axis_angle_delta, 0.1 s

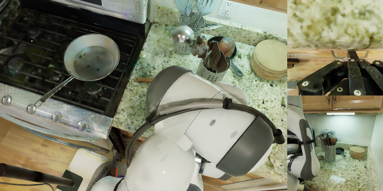R 284 -111 -64, 51 4 -86, 7 -100 0, 0. Camera 43 -2 964, 39 16 -91, 39 -92 0

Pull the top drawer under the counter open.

position: 0.9 -0.1 -1.6; rotation: 0.20 0.80 0.56 0.4
